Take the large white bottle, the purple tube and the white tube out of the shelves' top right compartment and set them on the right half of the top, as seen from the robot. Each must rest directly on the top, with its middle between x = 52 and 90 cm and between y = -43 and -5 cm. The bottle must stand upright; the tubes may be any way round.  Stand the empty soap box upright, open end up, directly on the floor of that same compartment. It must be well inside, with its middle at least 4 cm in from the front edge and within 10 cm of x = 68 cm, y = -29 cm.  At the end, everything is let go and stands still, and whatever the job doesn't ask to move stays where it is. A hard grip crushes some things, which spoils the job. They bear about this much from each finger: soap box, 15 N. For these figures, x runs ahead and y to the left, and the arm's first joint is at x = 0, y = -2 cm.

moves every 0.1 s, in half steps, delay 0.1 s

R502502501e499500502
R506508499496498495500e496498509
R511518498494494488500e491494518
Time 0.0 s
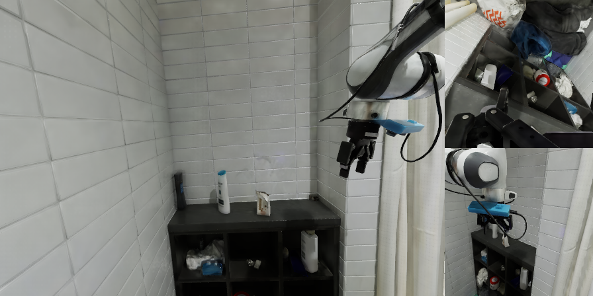C507 R596550383489599509413495451088e618444266

R521530498490490480500e485492534
R530540500487486470500e478490549
R537550500483484462500e472488564
R543554502481480456500e464488578
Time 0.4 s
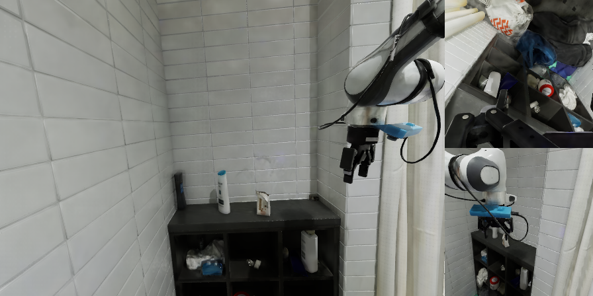C507 R599555382497600506415501447088e617443269

R551558508478478449500e458488593
R558560513476474445500e451492606
R566562519474472438500e446496619
R571562525474468435500e440504627
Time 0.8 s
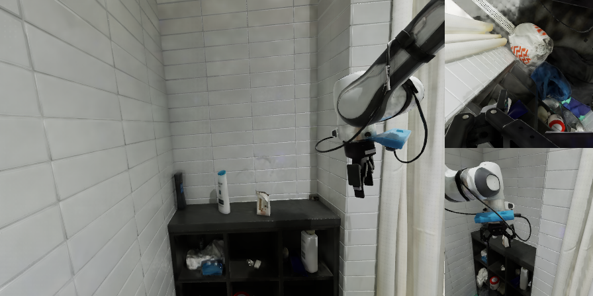C507 R607564381520598498425514435088e612442280

R572562534474464431500e435512636
R572560544474462428500e432522641
R572560554475458426500e428532646
R569560564477454428500e429544649
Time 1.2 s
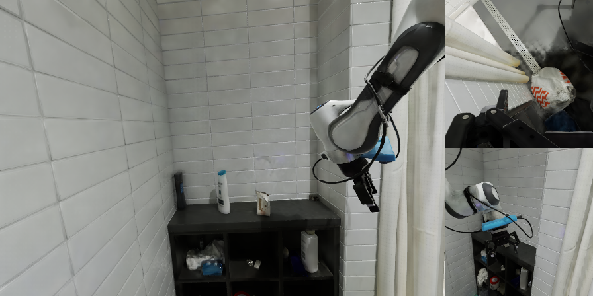C507 R617573384552585494447527420088e604443296

R561562576479450427500e427556648
R548562586481444428500e424568645
R532566594484440431500e423580640
R513574600486436435500e422592634
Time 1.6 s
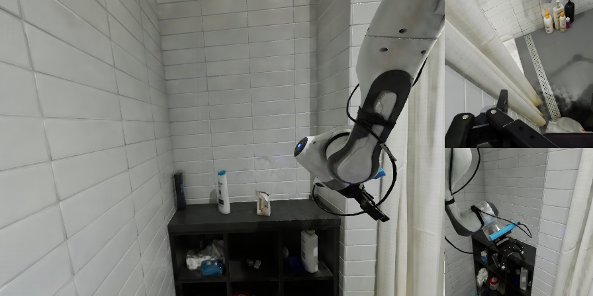C507 R627583392578562504482529406088e595450315

R495582604488434439500e424602628
R477594605489432444500e427612621
R459604602492430451500e430620610
R444616595494428458500e435628601
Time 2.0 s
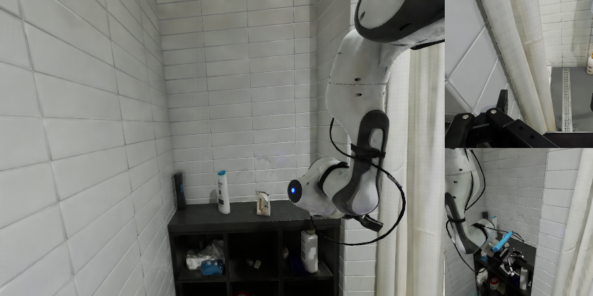C507 R627595404587540530523520405088e585462332

R429626585494428465500e439630589
R418634573494430471500e444634578
R408640559495432476500e450634567
R402644544495434484500e455632556
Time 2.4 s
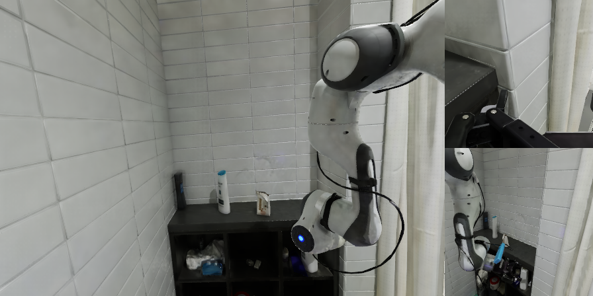C507 R617613415576529559559507420088e577479344

R400644527496436489500e460628547
R400640513496440495500e465622536
R403632500497446498500e471614528
R407622491496452502500e476604522
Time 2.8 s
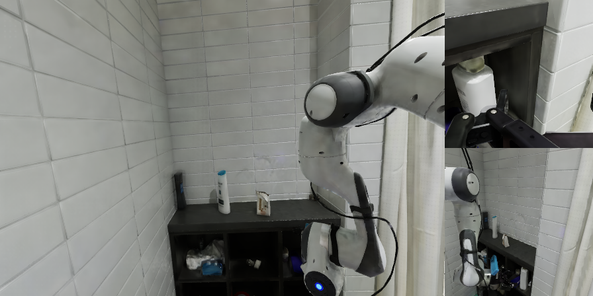C507 R604634417555529578582499443088e572496351

R416610485498458503500e481594516
R425594484498464506500e484580511
R438578483498470506500e487568508
R450558487501476506500e489552504
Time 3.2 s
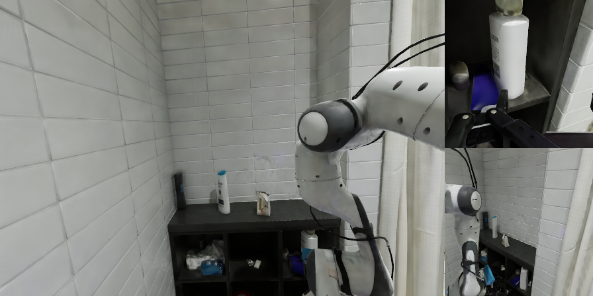C507 R592651413537534587592497462088e569508354

R463536492502484504500e493536502
R474518501504490505500e494522501
R484506505504494505500
R487498508505496504500
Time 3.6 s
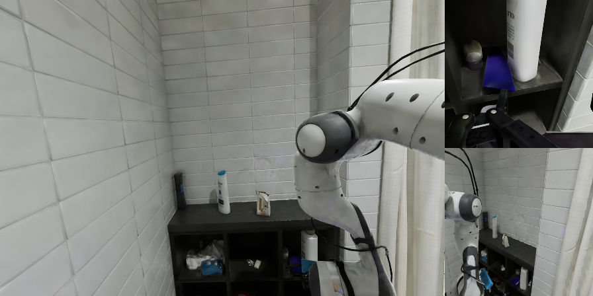C507 R588657411530536589595497469088e568514354

R490496507505498504500
R491496506505498504500
R492496504505498504500
R492498504
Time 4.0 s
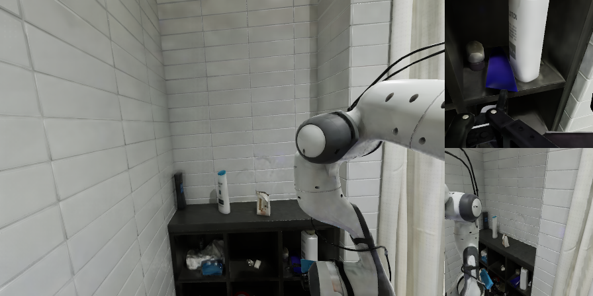C507 R587657412529535589595498470088e568514354

R494500501
hold
hold
hold
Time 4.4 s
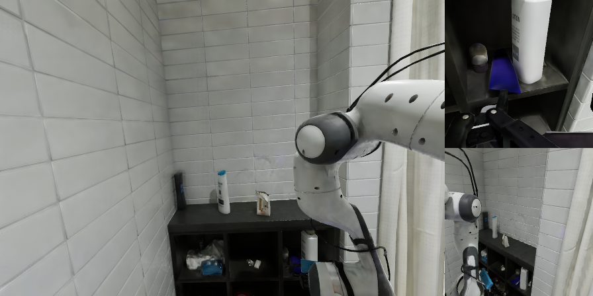C507 R587657412528534590595500470088e568514354

hold
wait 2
R508504523500496500500
R516510545500494500500
R527516570500490500500
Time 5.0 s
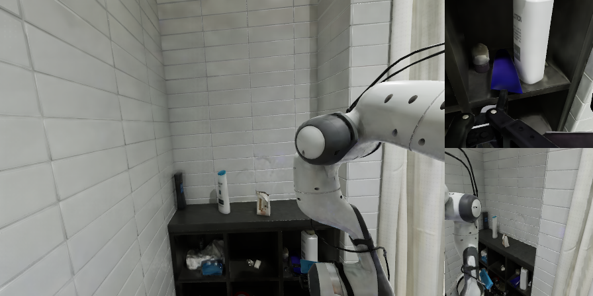C507 R586657413527534590596500472088e568515354

R539524584497490500500
R543530590496490499500
R537526570496494499500
R532526561496494499500
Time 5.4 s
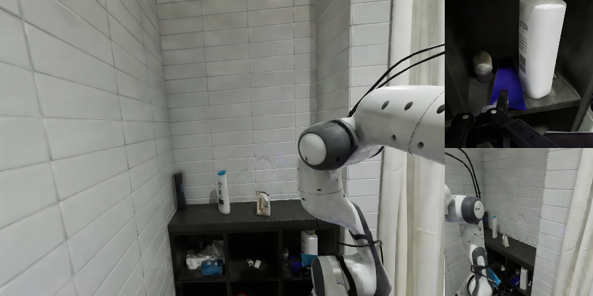C507 R590658425521532592598500478088e571517356

R524524551494494501500
R521524546494494501500e496526499
R519520542494496501500e488524496
R518518536
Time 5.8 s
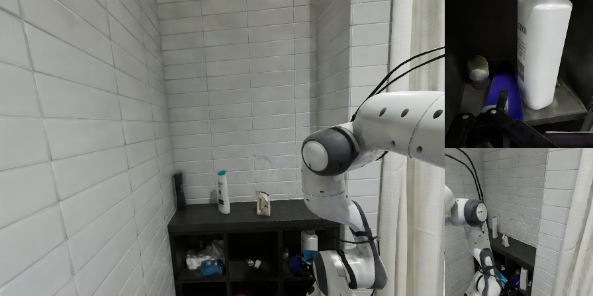C507 R593661432518533593598500481088e574521357

R508516529497496500500
R506514525
R509514522496496499500e480520490
R512512521e476520489
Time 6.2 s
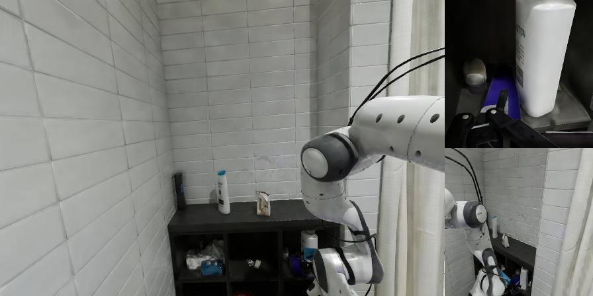C507 R594662436516532593598501482088e573523357

R509510522496496499500
R505508516
R504508511
R508508506e488510493
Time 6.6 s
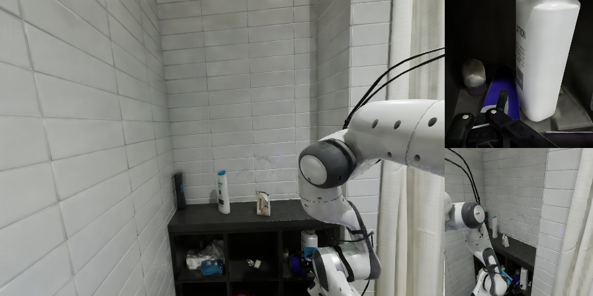C507 R595662439515532593599500484088e571525356

R508506503e488506493
R508506503
R506504502
R506502502
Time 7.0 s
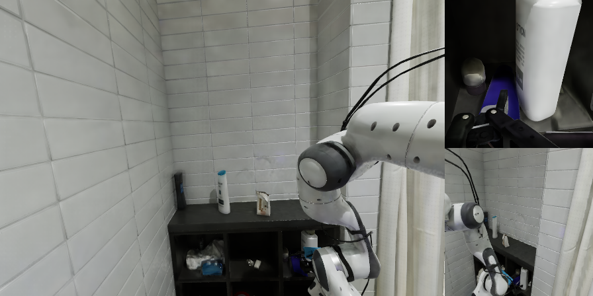C507 R595663439514533593599500485088e570526355

R506500502
R504500501
hold
hold
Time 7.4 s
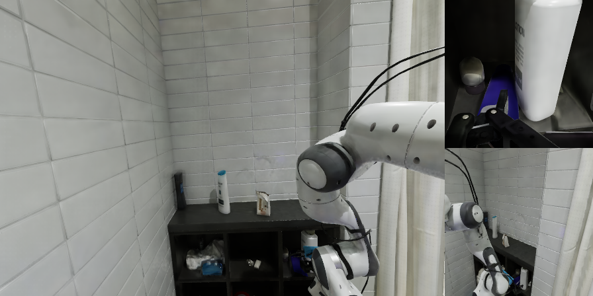C507 R595663440514534593599500485088e569526355

hold
R502500524
R502500551
R505500571
R508500576e514530505
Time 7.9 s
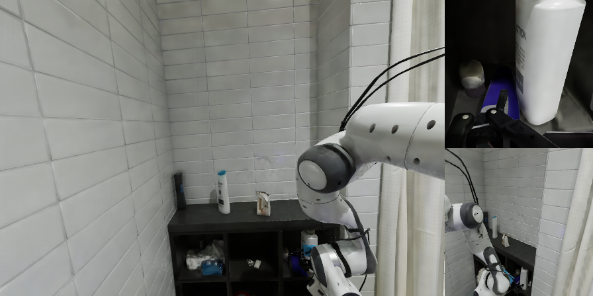C507 R595663443514534593599501485088e569527355

R512504561e512530504
R514508551
R512510541
R509510534
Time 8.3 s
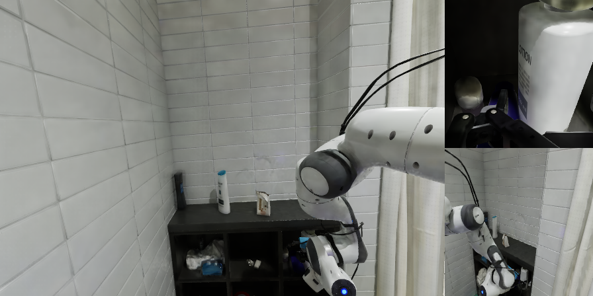C507 R596662452514534593599501485088e570529356

R512508531
R514506528
R515504526e510518503
R514504518e509516502
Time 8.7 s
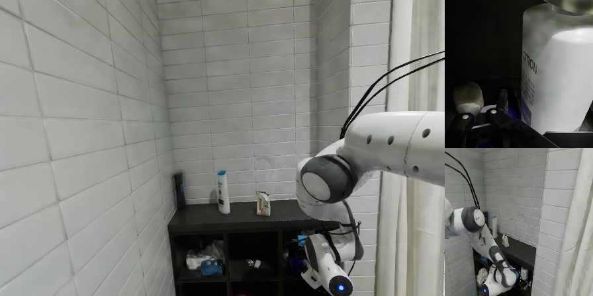C507 R596663456514534593599501485088e571531356

R512504511
R508504506
R508504503
R508502503
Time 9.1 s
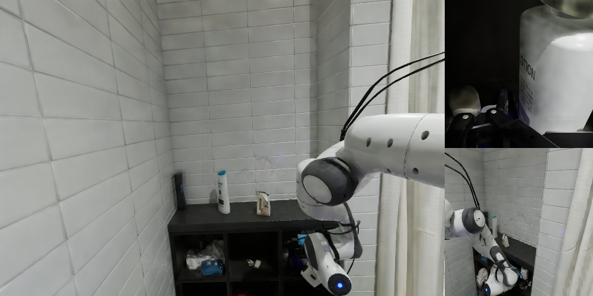C507 R597663457514534593599501485088e571533356

R506500502
R504500501501500498460
R504500501501500498460
R502500501501500498460
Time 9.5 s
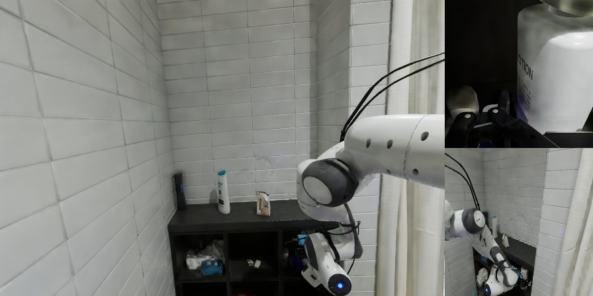C507 R597664457514534593599501484081e572533356

R502498501501500498460
R502498501501500498460
R500500500501500498460
R500500500501500498460
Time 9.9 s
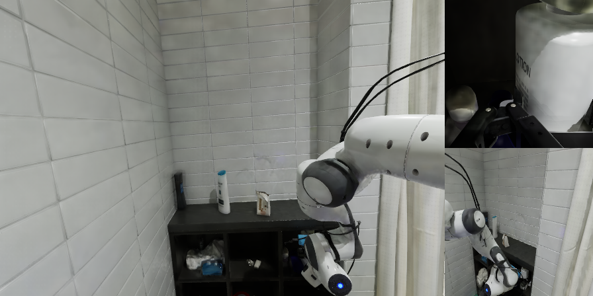C507 R597664458515534593599500484061e572533356

R500500500501500498460
hold
hold
hold
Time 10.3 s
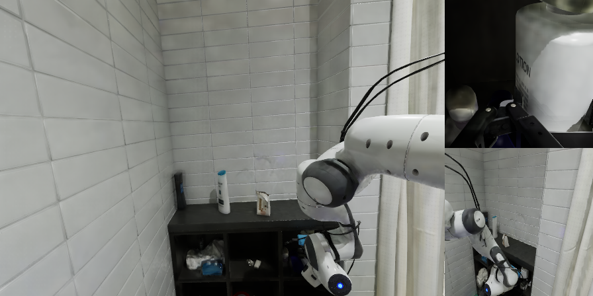C507 R597664458515534593599500485061e572533356

hold
R501492498
R503484500
R501484498
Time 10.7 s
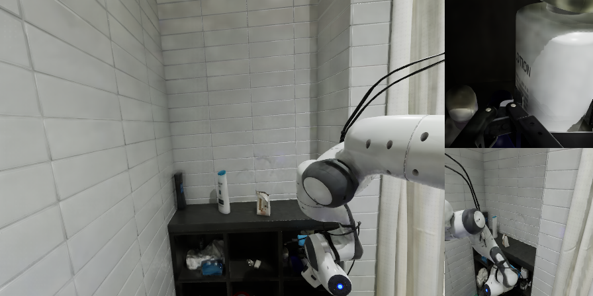C507 R597664458515533593599499485061e572533356

R501484498
R501484498
R501484498
R501484498
R501484498
R501486498
R500486500
R499486502
R498486503
R496490505
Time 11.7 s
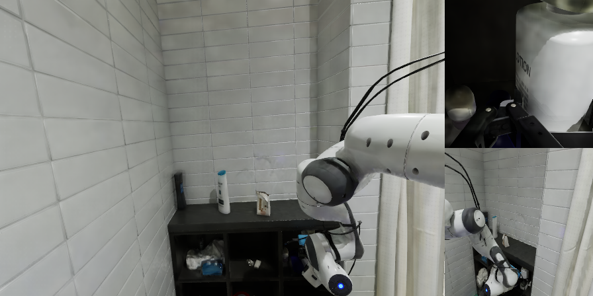C507 R598663457515534593599499484061e572532356

R496494502
R496498502
R496502499
R496504499
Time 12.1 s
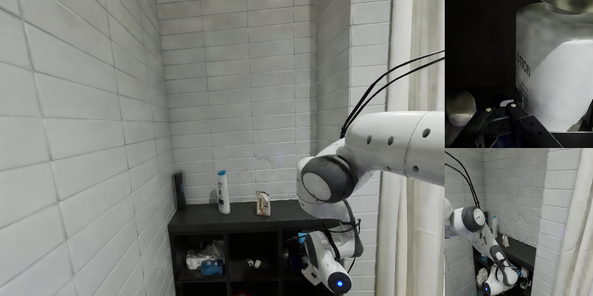C507 R598661458516533593599500484061e571531356

R496504499
R496504499
R496504502
R497502500
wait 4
R500502477
R499500452
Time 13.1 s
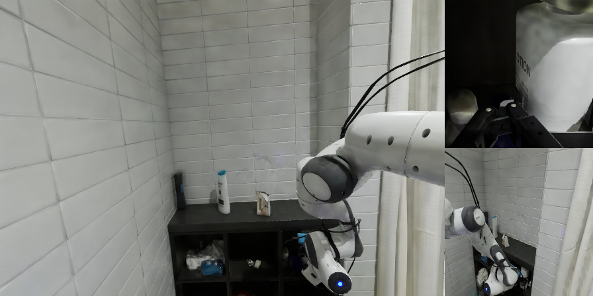C507 R597661457515534593599499484060e571531356

R499500422500502503490
R497496403500504503490
R497488413499506504490
R501480411500508503490
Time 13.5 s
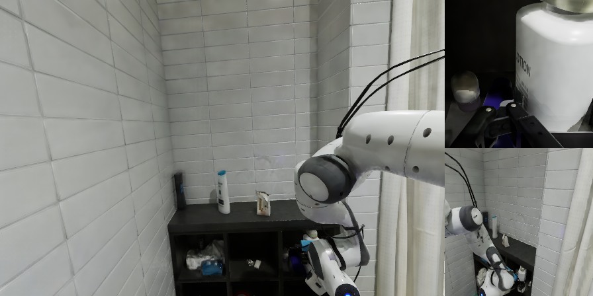C507 R597663448514533593599499486060e568530354

R505480406499512502490e455462476
R509478417500512503490e460466477
R507456410500512503490
R506434405503512502490
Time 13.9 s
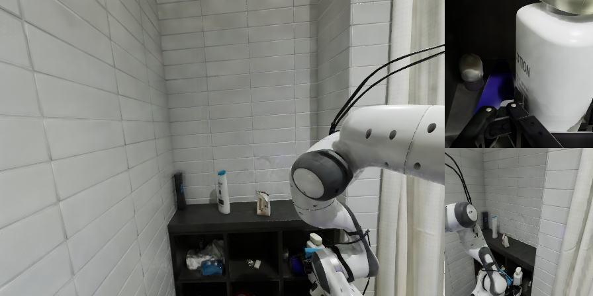C507 R596663436514534593599499485060e563526351

R505388426503514502490
R503350450502514501490
R499320474502514501490
R506350489503514502490
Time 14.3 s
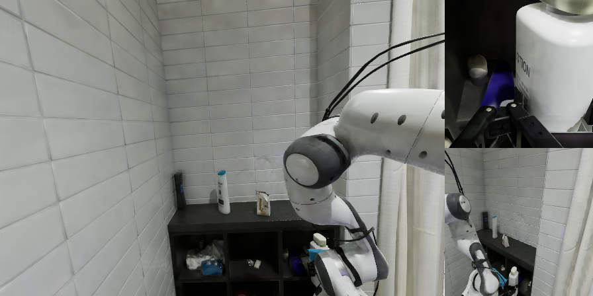C507 R594653426515534593599499484060e557517347

R509346492500514503490
R511346488497514500490
R510334490497514498490
R503320492497512498490
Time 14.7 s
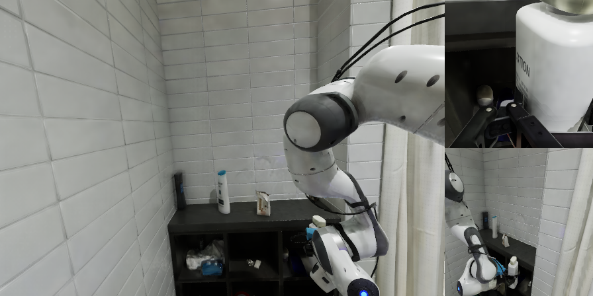C507 R593633426518532593598501481060e557497343

R502360491497510500490
R500358490497510500490
R500352490497510500490
R499336494497510498490
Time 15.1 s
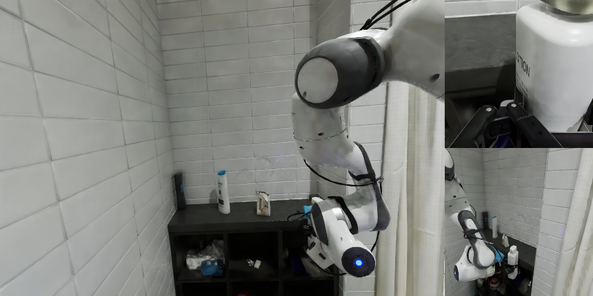C507 R592613426520532592598501478060e561479335

R498320503498510499490
R499358502497510500490
R501356506499510502490
R506372539499510502490
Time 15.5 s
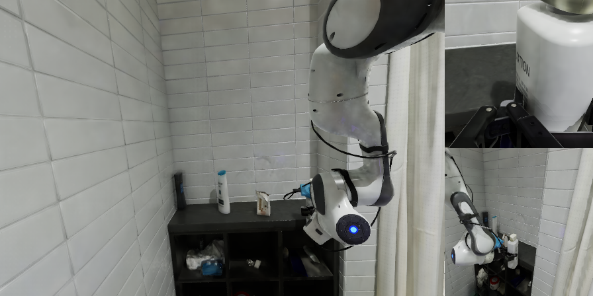C507 R590593427522532592597500477060e569463325

R508376573499510502490
R510408600499510502490
R511440616499508502490
R513470620498508499490
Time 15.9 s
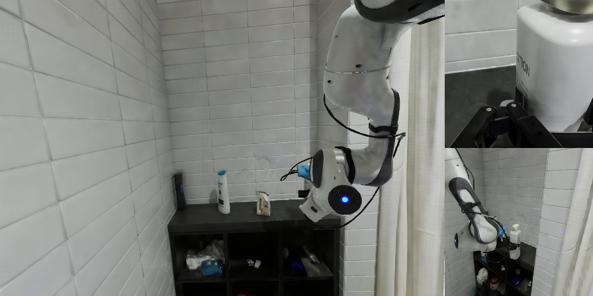C507 R591579434523533592597500475060e577456320

R516496622498506499490
R514512625e478560573
R510522627
R507526630
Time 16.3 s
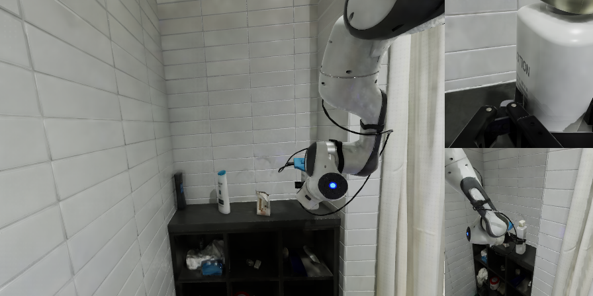C507 R593577447525533591596500473060e577460325

R505526631
R502524624
R499518602
R497524588
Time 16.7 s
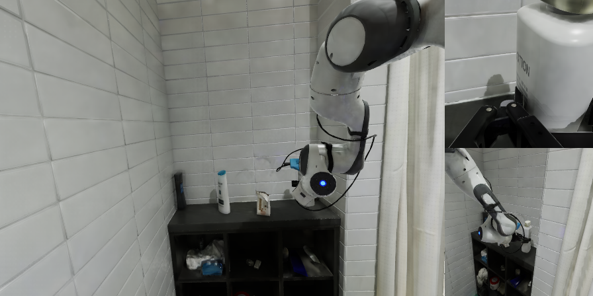C507 R595580460526533591596499473060e575467334

R497526575
R496528565
R497526558
R497518550
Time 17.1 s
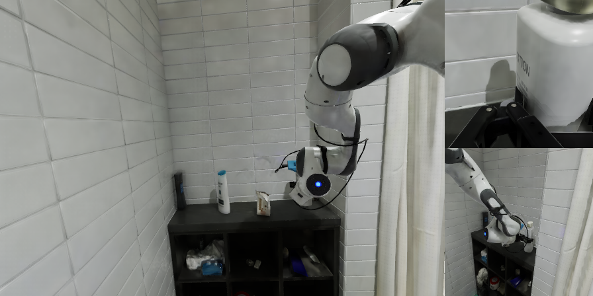C507 R596584467526532591596498473060e574473339

R496516542498504506490
R495516536500504507490
R496516532500504507490
R497518530501504506490
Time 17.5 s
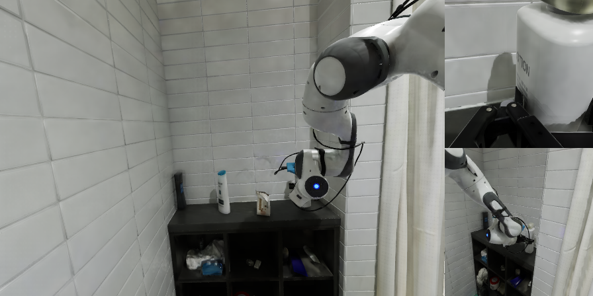C507 R596587470526533591596498474060e574477341

R497518530501504506490
R497514530501504506490
R497508528501504506490
R497502528501504506490
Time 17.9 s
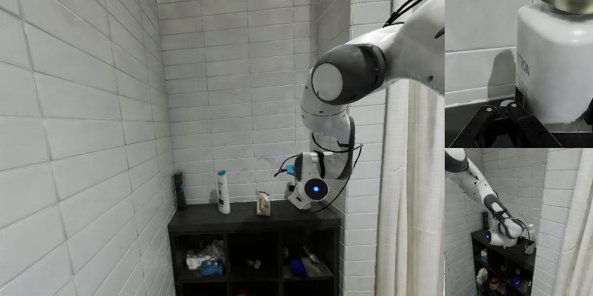C507 R596589470526533591596497474060e573478343

R498498526501504506490
R498496526501504506490
R496496525501504506529
R497498520501502506529
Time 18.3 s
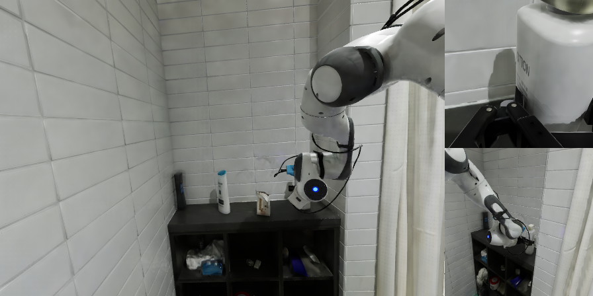C507 R596589471526533591596498473060e573479343

R498500516500502503529
R498506506499500502521
R499518494494500501512
R500524487
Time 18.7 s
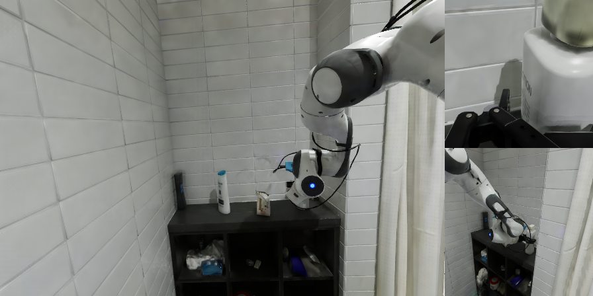C507 R595587475526532591596501472087e574480344

R500520490
R500512493
R501504496
hold
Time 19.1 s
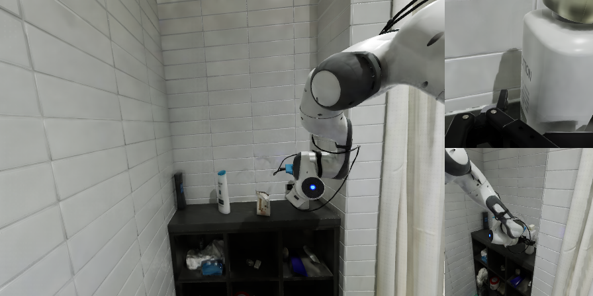C507 R595590474526534590596500472088e574481344

R501494498
R501494498
R501494498
R501494498
R501494498
R501494498
R500494500
R500494500
R501496498
hold
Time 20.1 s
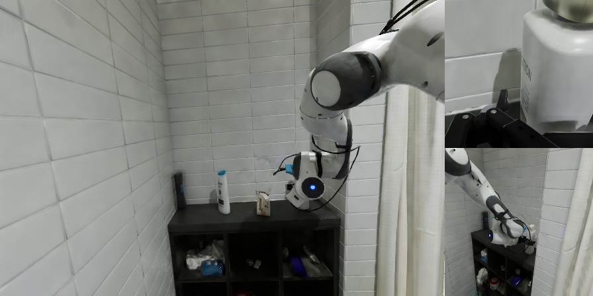C507 R595590474526534590596500472088e574481344

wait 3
R492498474
R485494454
R475490426
R467486408
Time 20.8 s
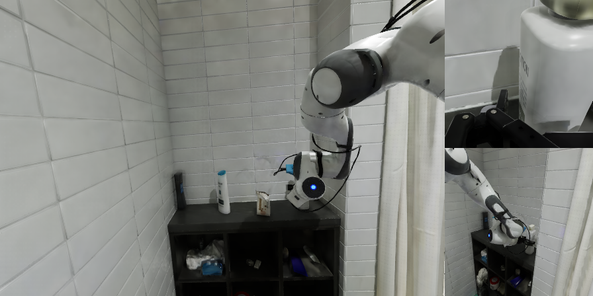C507 R595590472526535590596500472088e574479343

R471482418
R476490412504502501500
R481500408503502502500
R483506402502502504500
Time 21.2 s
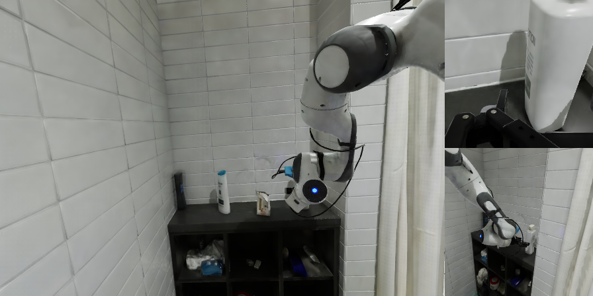C507 R590590460525537590596500473088e572473338

R481514401502502507500
R477516400501502508500
R477520400503502510500
R484510428504502508500
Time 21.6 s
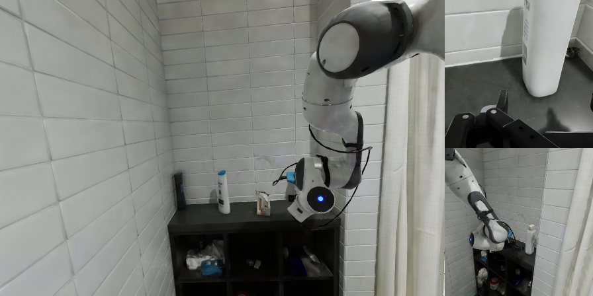C507 R587594447524540589597500474088e571469333

R485520436504502508500
R484532441503502510500
R482544437503502510500
R483564450502500511500
